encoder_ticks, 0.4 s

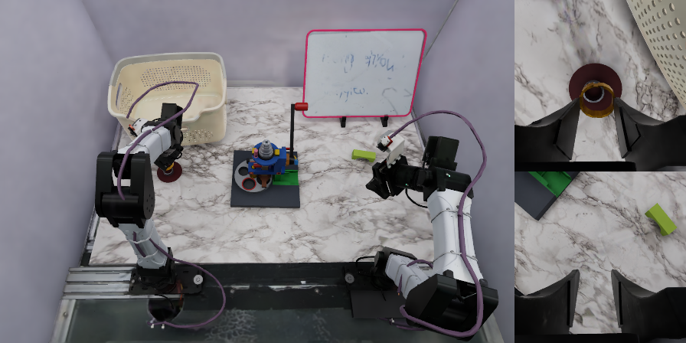R joints -16 55 49 -52 -38 -45, 233 -283 176, 57 47 -67, 64 -77 0, 42. L joints -5 103 68 -38 -29 -60, 370 343 61, 28 47 -84, 87 -49 1, 44. Camera -168 55 940, 49 -1 -87, -1 -100 1
1867,2679,2611,1459,1615,1537,42,1996,3218,2825,1612,1720,1369,44

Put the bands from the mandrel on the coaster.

1867,2679,2611,1459,1615,1537,42,2003,3221,2804,1622,1727,1357,41
